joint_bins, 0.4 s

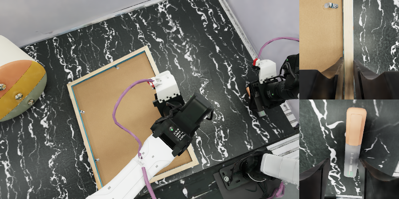R joints -36 83 44 -42 -13 -35, 197 -434 28, 27 6 -96, 0 -100 -6, 46. L joints -64 122 99 -33 -40 -56, 298 -123 109, 77 -12 -62, 0 -98 19, 15. Camera 142 2 757, 27 -10 -96, -35 -94 0

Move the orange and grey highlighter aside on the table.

128 123 138 123 129 128 138 128 128 128 128 128 128 0
